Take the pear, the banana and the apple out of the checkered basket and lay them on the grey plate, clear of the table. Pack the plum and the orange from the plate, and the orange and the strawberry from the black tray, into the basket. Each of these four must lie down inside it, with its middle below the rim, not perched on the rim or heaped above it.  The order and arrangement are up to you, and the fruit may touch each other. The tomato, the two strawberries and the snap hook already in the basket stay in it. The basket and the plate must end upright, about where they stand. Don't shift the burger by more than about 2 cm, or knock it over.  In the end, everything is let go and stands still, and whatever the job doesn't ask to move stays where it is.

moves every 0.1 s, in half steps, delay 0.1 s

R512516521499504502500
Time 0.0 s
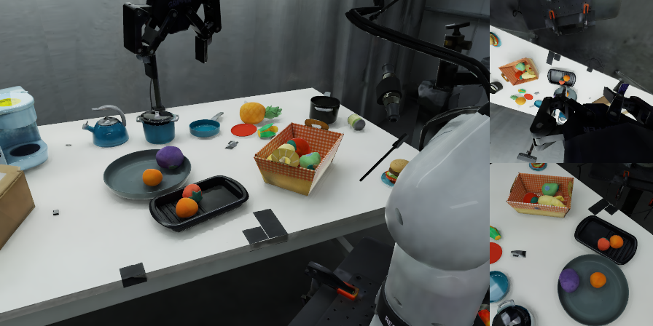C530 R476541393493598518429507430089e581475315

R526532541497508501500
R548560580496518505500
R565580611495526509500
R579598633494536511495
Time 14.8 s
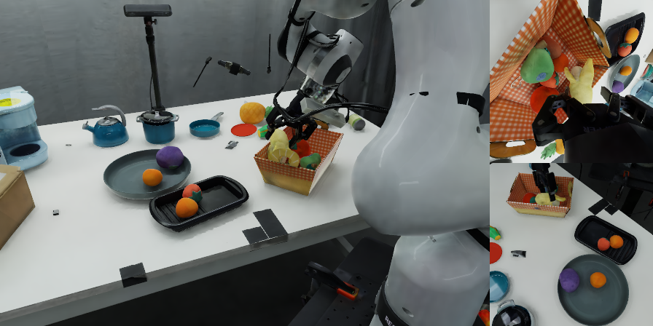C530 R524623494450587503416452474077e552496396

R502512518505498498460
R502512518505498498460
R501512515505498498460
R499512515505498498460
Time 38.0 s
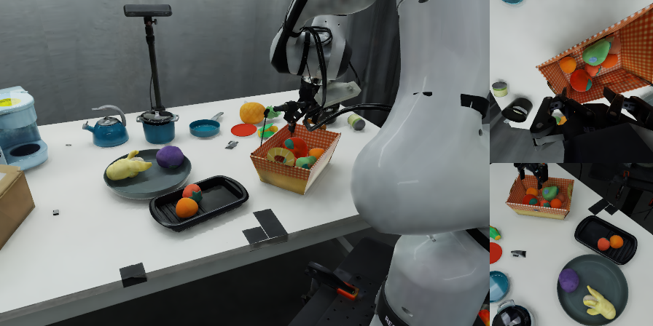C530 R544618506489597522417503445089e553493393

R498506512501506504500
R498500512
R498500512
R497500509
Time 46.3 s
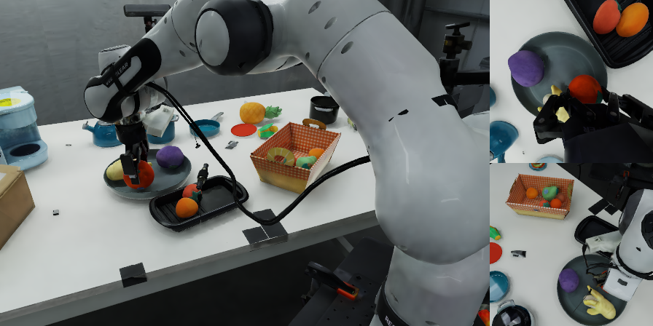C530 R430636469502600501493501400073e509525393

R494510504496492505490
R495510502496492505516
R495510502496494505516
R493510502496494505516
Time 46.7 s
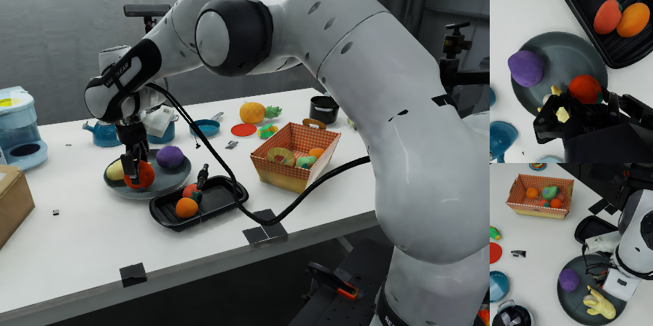C530 R430636470502600501494501400076e509525393

R493510502496494505510
R493510502496494505500
R493510502496494505500
R493510502496494505500
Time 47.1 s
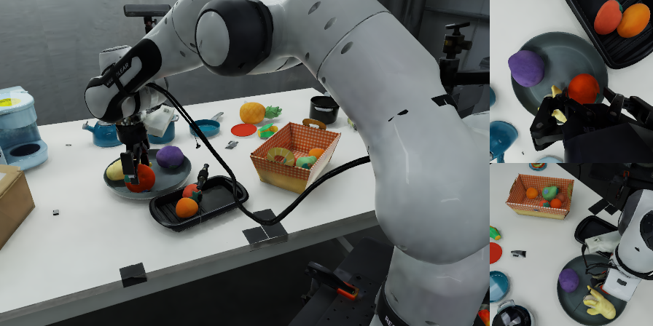C530 R430636470502600501495501400088e509525393

R493508502
R491506501
R490504503
R490502503
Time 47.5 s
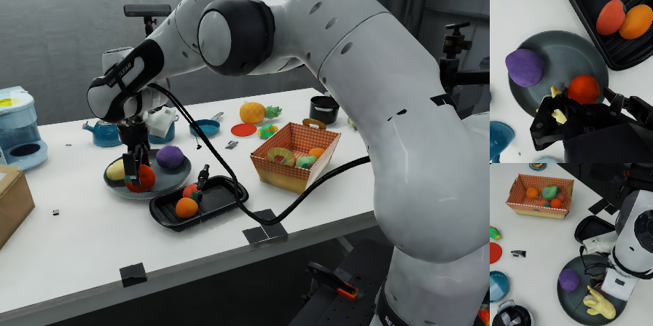C530 R430637470501600499497499400088e510526394

R491500501
R496500501
hold
hold
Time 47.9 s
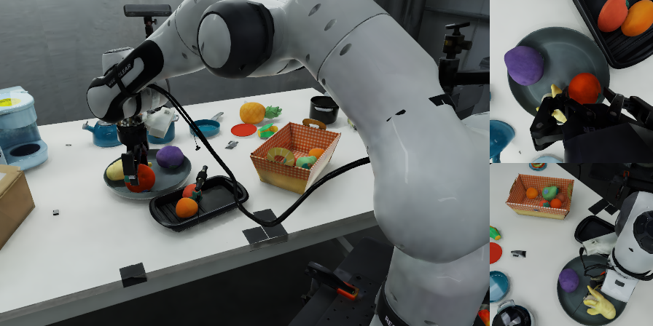C530 R429638470500600499497499400088e510527394

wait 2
R504474499505500498500
R507450498509500499500
R517406519521502495500
R530366536532502492500
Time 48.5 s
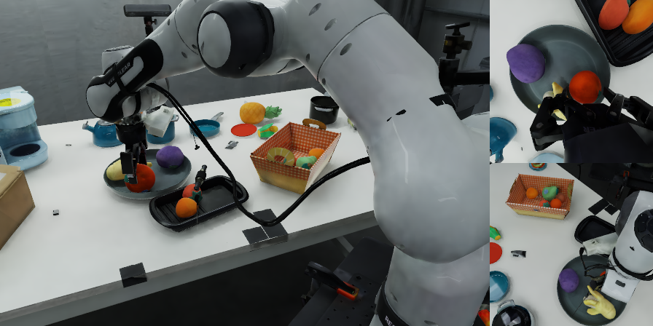C530 R428636471498600501497501400088e510525394

R560360572545504486500
R584370595554506485500
R596424601552508484500
R598474595547508487500
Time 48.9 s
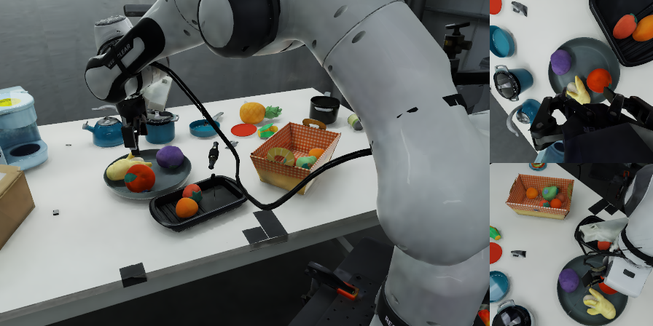C530 R431617484501598522498522402088e511517390

R580548568540508488500
R561598544537508490500
R538588519526508492500
R520560503517506495500
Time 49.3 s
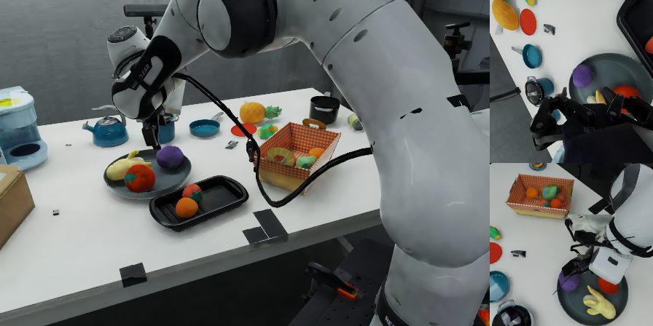C530 R441622497506591541498541409088e511516390

R511520499510504497500
R512490502507504498500
R513480505506506500500
R515482505506506500500
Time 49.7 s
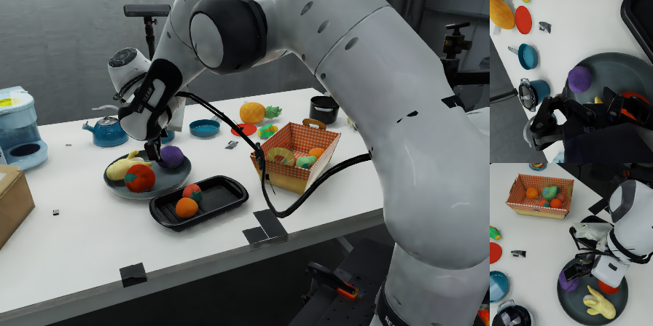C530 R441629496507590544498544410088e508520389

R515486501504504499500
R510492495
R508498490
R506500489
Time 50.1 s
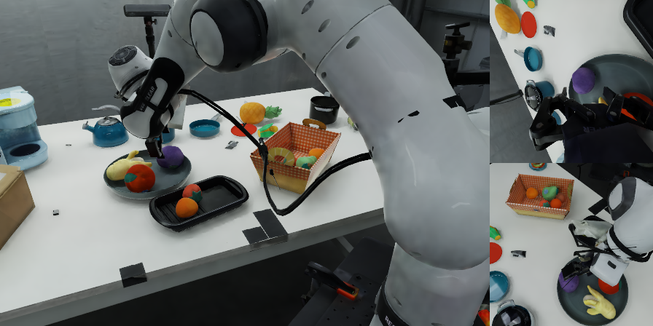C530 R442627498508589546497546411088e508519389

R505502491
R504500495
hold
hold
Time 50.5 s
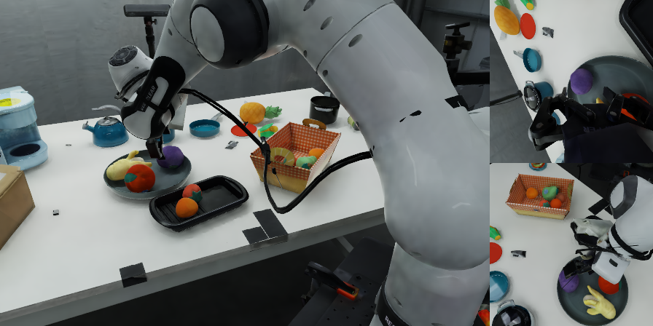C530 R443627497508589545497546411088e509518389

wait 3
R500528519
R501556534
R501566540
R497570546
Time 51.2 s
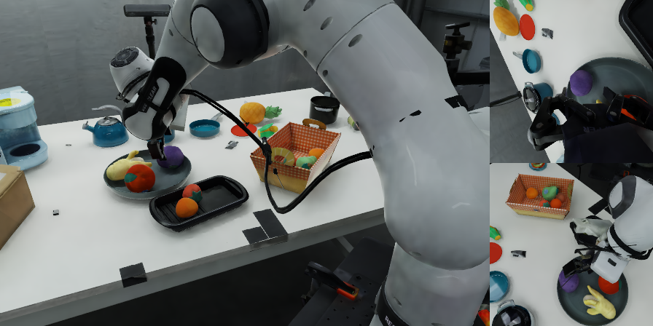C530 R444629497509589545496545411088e509519389

R491562545
R486552542
R482546538
R483542536
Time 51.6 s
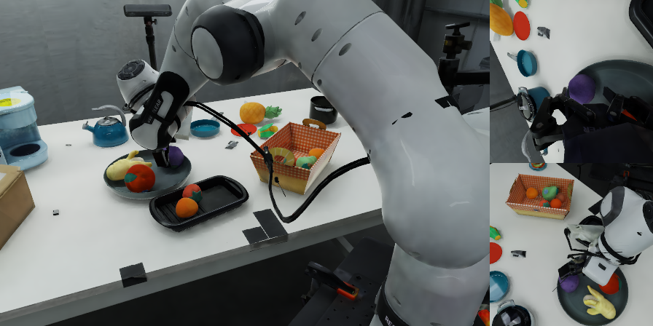C530 R446636500509589545496546411088e508525392

R486532529
R488524523
R490514516
R492508512
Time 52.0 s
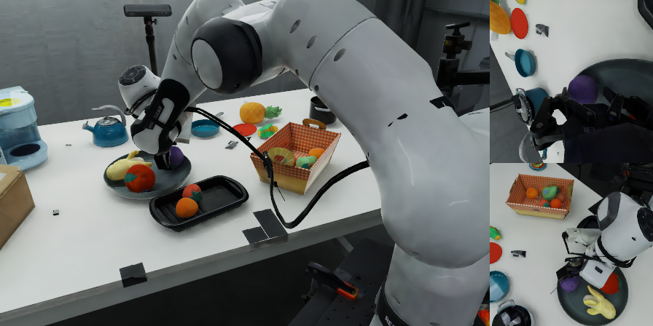C530 R446639502509589546496546411088e508528393

R492508510
R492508510
R494508511498498499460
R494508511498498499460
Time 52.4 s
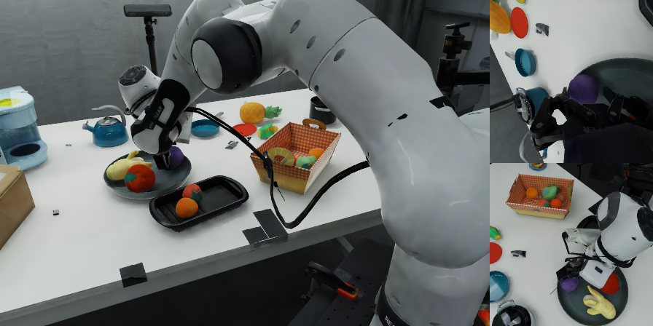C530 R446639502509588546496546411087e508528393

R494508511498498499460
R494508511498498499460
R495510509498498499460
R495512507498498499460
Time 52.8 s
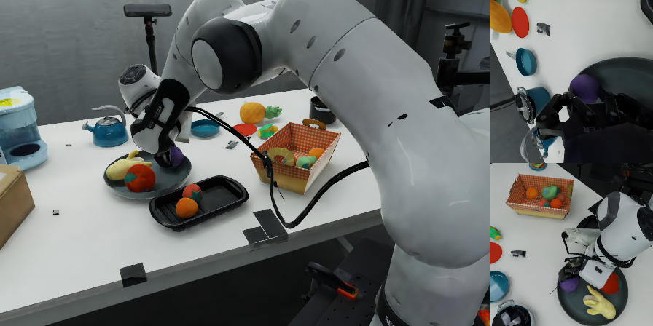C530 R445638503509588546496546412061e508528393

R496512505498500499460
R497510501497500501460
R499510497
R499508496
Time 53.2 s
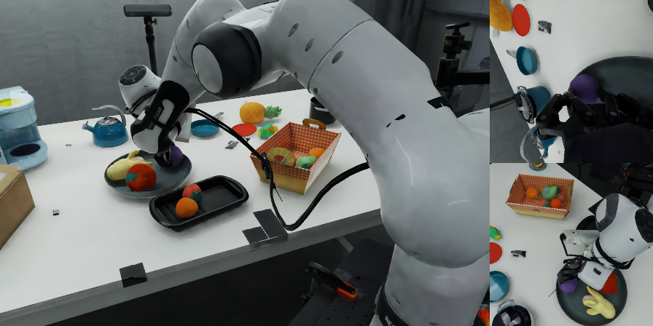C530 R445639504508588546497547412061e508530394

R500508494
R500508494
R500506494
R500506494
R500506494
R500506494
R500506494
R502506494
R502506494
R502506494
R500486481
R498464468
R494430456498502499490
R490396444498504499490
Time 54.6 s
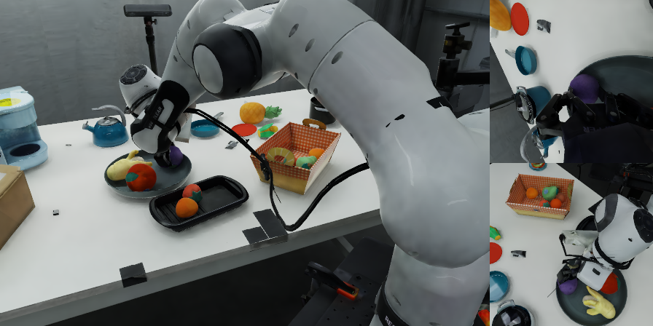C530 R444639504508589546497546411061e508529394

R525372447496512501490
R564360455493518502490
R625370469492530506490
R669386478490536509490
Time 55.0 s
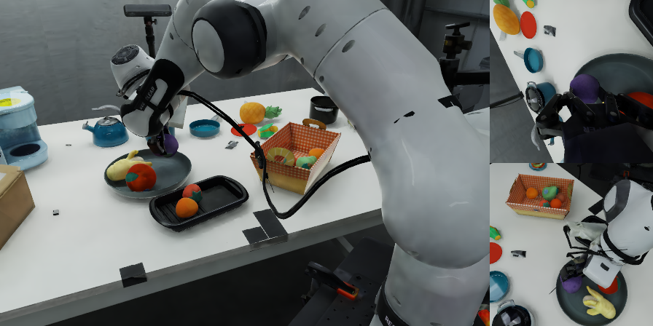C530 R444625501508589544493545411061e510520391

R698406484490544511490
R710418486489548513490
R708428485490552516490
R703432483492554518490
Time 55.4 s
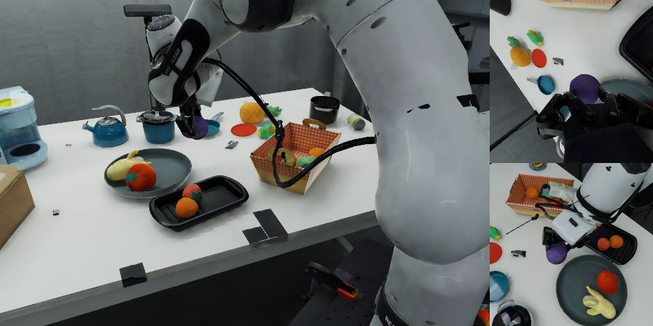C530 R469614506512592538474540412061e520506390

R698438484493556521490
R696442485495558521490
R694448489497558522490
R692454490499558521490
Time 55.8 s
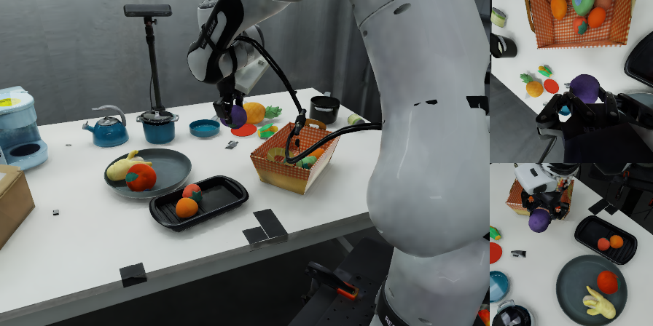C530 R498608510512594530449532420061e532498391

R691466492500554519490
R688478495502552518490
R669504495503544516490
R649528497506538515490
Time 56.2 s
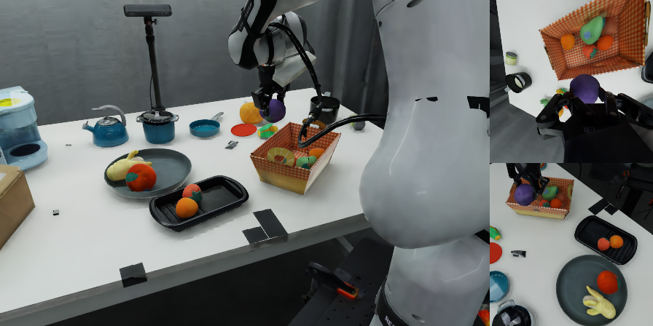C530 R527605513511596525428525435061e541494391

R601568497507528511490
R559602501506520508490
R521626501507510505490
R502638501506506502490
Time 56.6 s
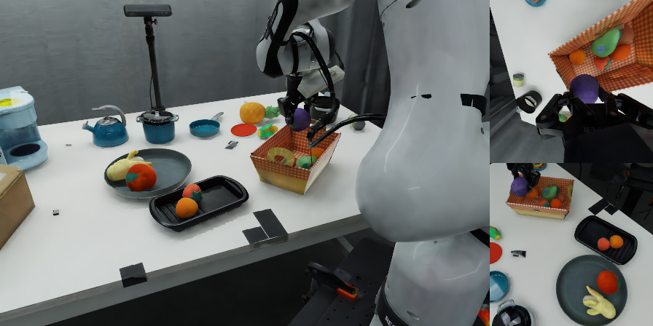C530 R543616514510597524419521446061e546497396

R497608501506504502490
R499574504506504502490
R503538510508506503490
R504516512508506503490
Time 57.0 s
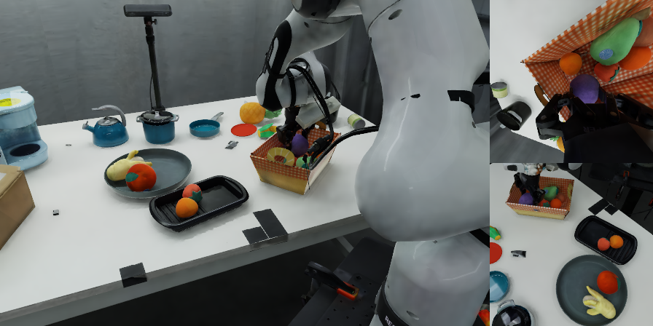C530 R543635513509597523419521446061e544506402

R504500508508506503490
R503492503508506501490
R503488499508506501490
R503486497508506501490
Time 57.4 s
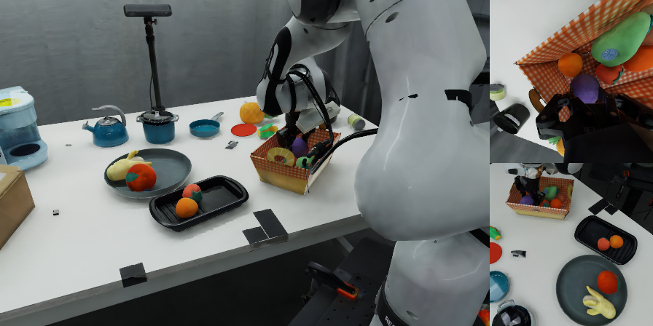C530 R543638513509597523418521446060e544508404

R504486495508506501518
R502486494508506501518
R502486494508506501518
R502486494508506501517
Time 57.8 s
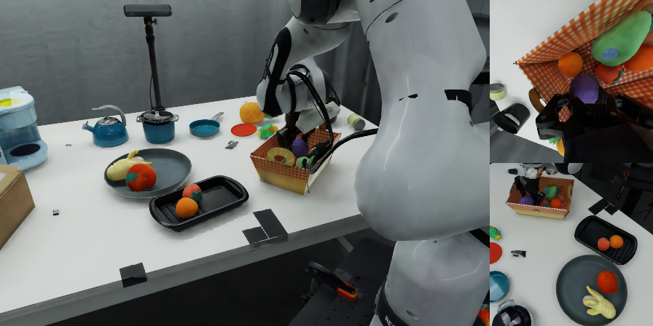C530 R543638513509597524418521446065e544508404

R503486492506506500509
R503486492506506502500
R504486489504504499500
R506486489
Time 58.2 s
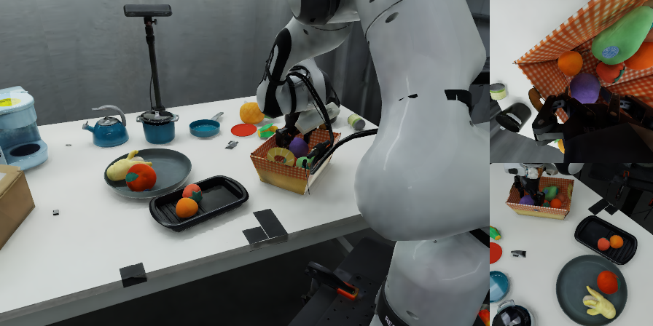C530 R543638514509596525418521448078e544508404

R506486489
R505486491
R506488494
R505494498
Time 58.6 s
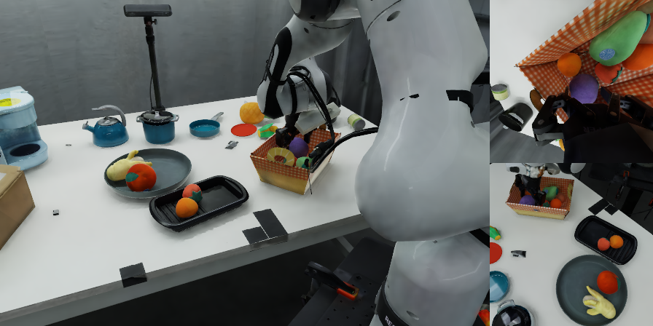C530 R543637513509596526417522449078e544507403

hold
hold
R499504502
R499504502
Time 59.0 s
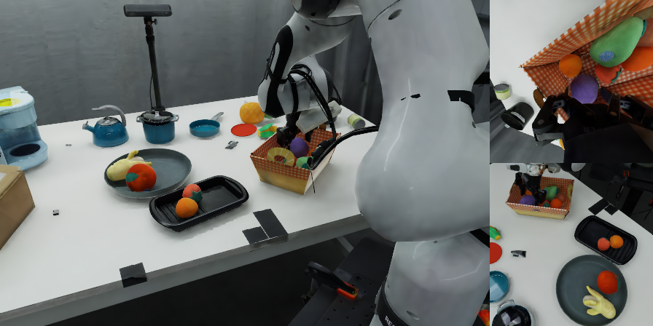C530 R543636512509596526417522448078e544506402

R499504502
R499504502
R501504503
R501504503
R501504503
R499504502
R499504502
R499504502
R499504502
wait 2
R499500504
R499498504
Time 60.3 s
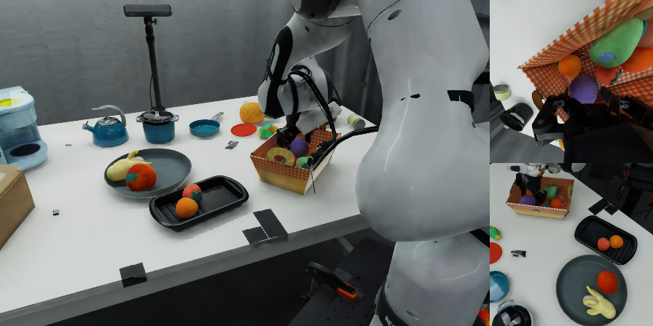C530 R543636512510596526417522448078e544506402

R501498504
R501498504
hold
hold
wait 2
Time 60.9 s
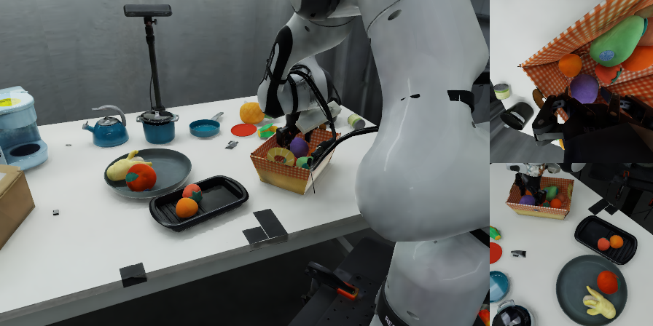C530 R543636513510596526417522448078e544506402

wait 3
R498478487
R496458475
R492410461
R489366447
R492344432474498514505
R498338419448494527505
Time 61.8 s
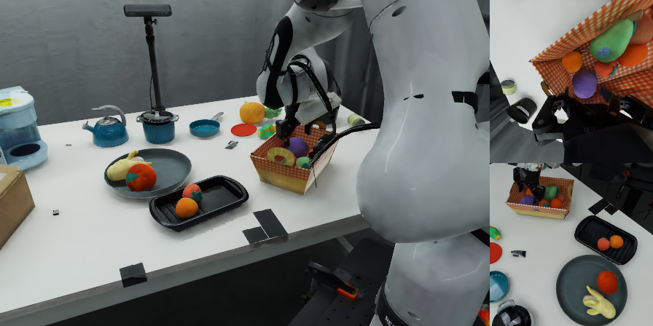C530 R543627512510596526417523449079e545502399

R518372411433488536508
R534408419431482542500
R532486439432478542500
R520554456435474541500
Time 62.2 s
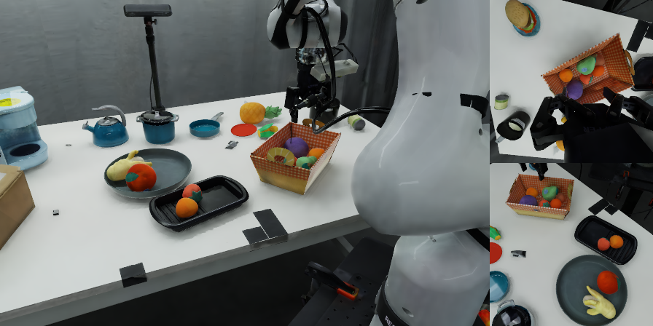C530 R548607499498600493417494445088e553494394

R497572484455480531500
R480566508475486523500
R473540518492490516500
R469510517499492515500
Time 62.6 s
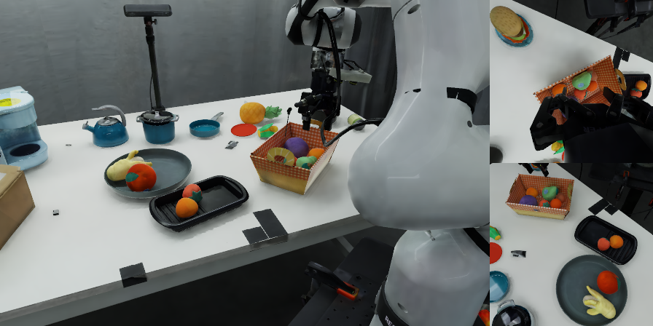C530 R552616493489594469422472444088e559504403

R472490514502494513500
R478484509502494513500
R485490506501496509500
R494498500500498506500
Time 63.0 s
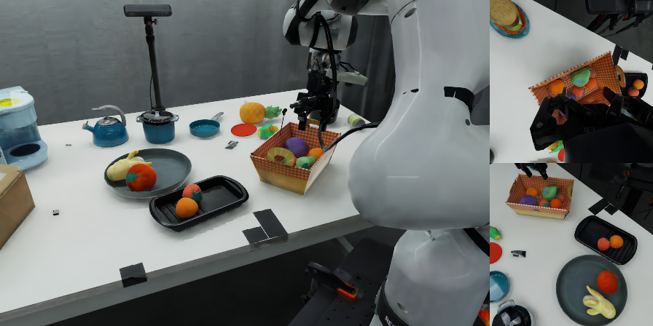C530 R549615495486594469424469442088e559507405

R499504497
R499506497
R499506497
R499506497
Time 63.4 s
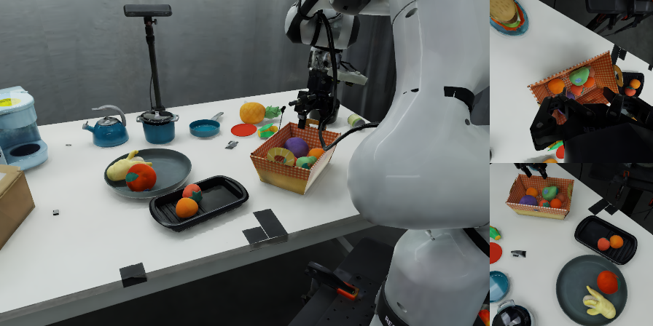C530 R549615495484594469426467442088e559507405

R499504497
hold
hold
hold
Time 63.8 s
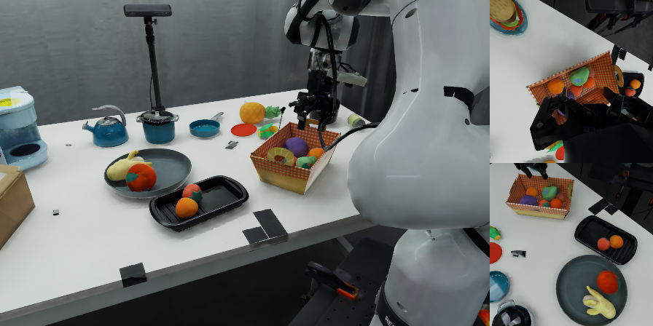C530 R549616495484593468426467442088e559507405

hold
R499526497
R497552497503502497500
R491588489
R485614482505504498500
R484604480505504498500
R485584482
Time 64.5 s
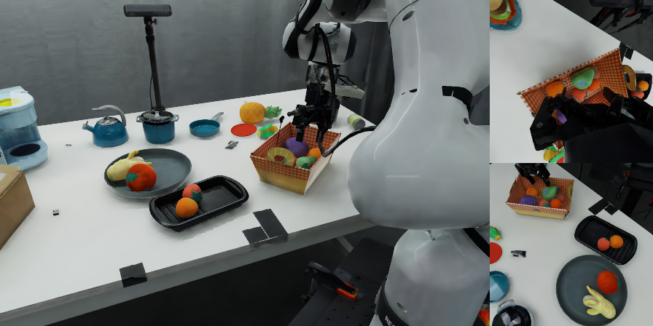C530 R548626493484593468425468442088e559510407

R489554488
R492534493
R494526494
R494526494
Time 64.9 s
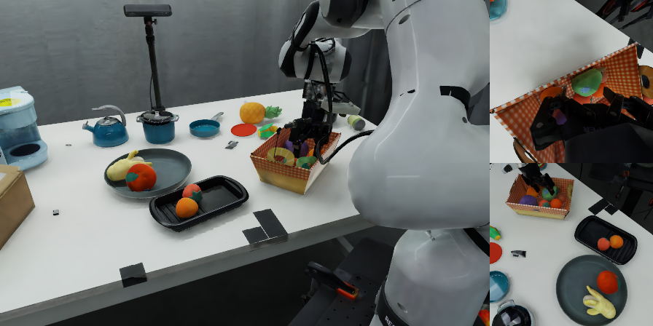C530 R546636490484594469425468442088e558512408

R496520492
R496514492
R498508493
R499502491
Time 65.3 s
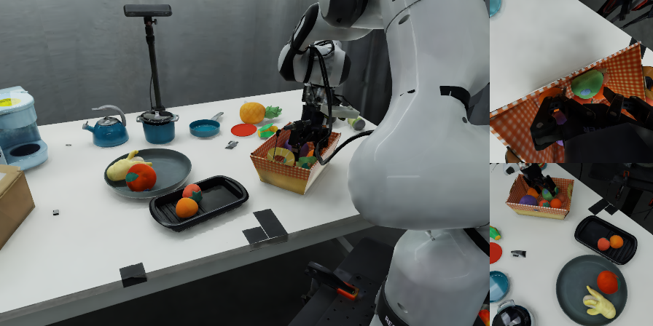C530 R546638489484594469425468443088e558512408

R501500492
R500498494
R500498494504502499460
R499496496504502499460
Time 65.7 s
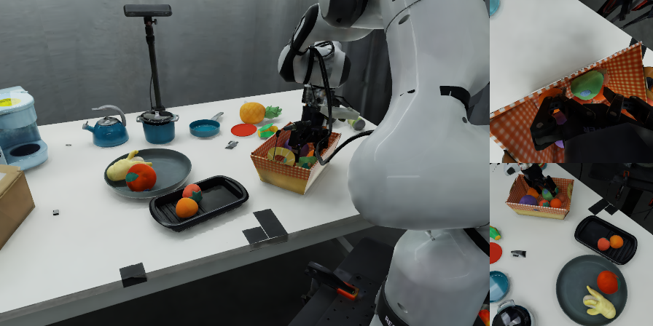C530 R546638489484594468425468443086e558512408

R499496496504502499460
R499496496504502499460
R500494494503500499460
R500494494501500498460
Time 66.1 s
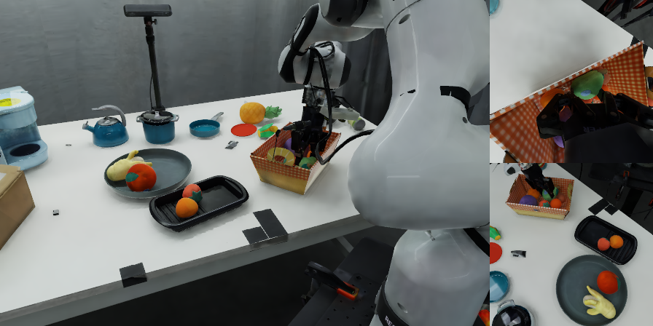C530 R546638489484594470424468443057e558512408

R500496494501500498460
R499496496500500500460
hold
hold
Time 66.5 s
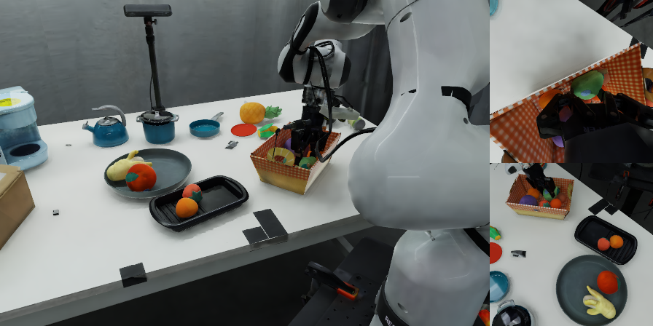C530 R545638488484594470424469443057e557510407

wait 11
R502480494
R504458489
R505412485
R505370479
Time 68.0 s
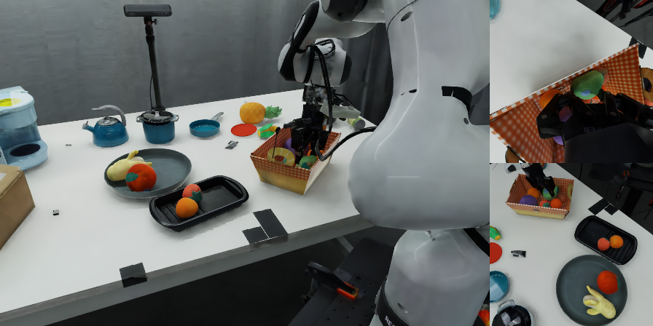C530 R546636489484594471424469443057e558508406

R498344476
R493336477499500497490
R456362480501502496490
R424392482505502493490
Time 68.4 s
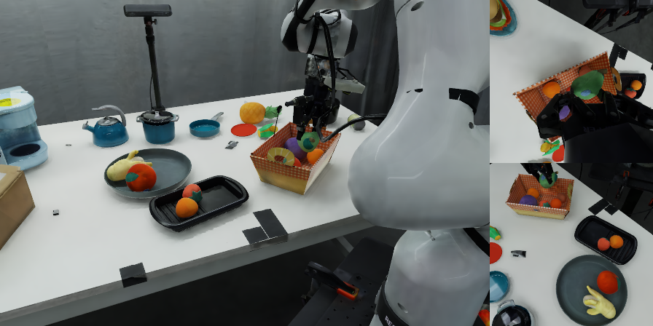C530 R545615489483595472425469442057e557500400

R376434485507502492490
R343466484508504490490
R326492488512504489490
R325510497517504487490
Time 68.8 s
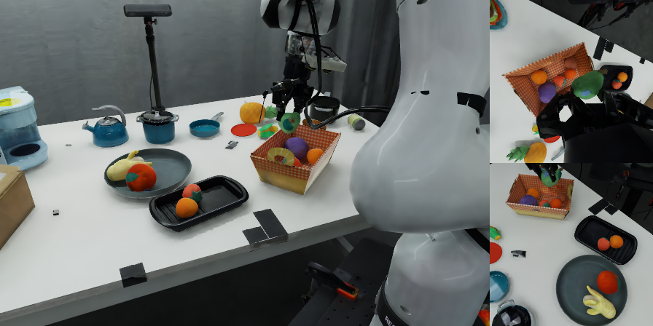C530 R527603489484596476424473441057e552494394

R330520502520504486490
R335526506522506486490
R337534513524506487490
R337542518523504489490
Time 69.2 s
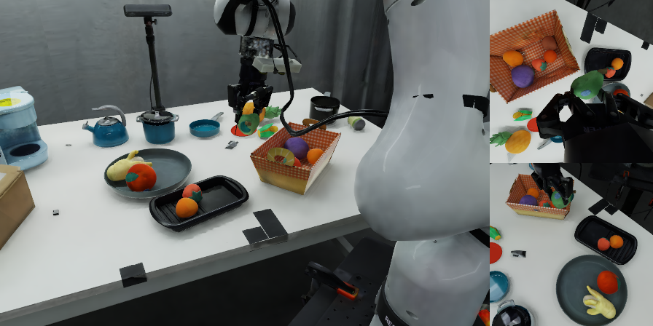C530 R499604488487598485422481440057e543495392

R336550521523504489490
R331554528523504489490
R329560534523504489490
R327566535522504491490
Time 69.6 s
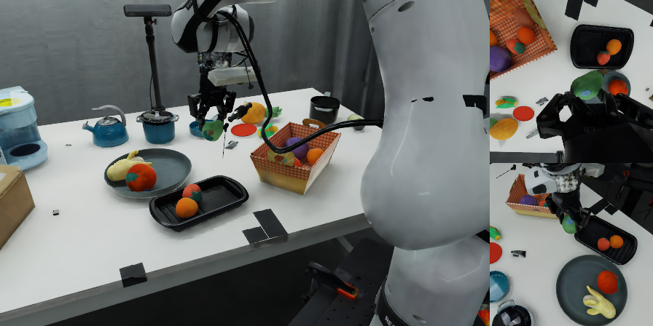C530 R475609488491600496421491439057e532499392

R336582539520502490490
R346596542520502492490
R382612546517502493490
R415622551515504494490
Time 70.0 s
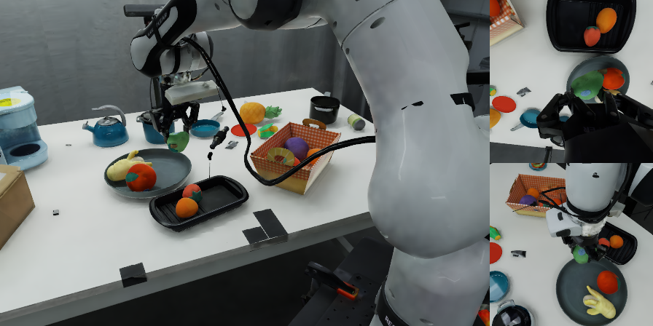C530 R451618488494600503421498439057e521511394

R453608549510504495490
R476588545510504495490
R487562538508502496490
R490546530508502496490
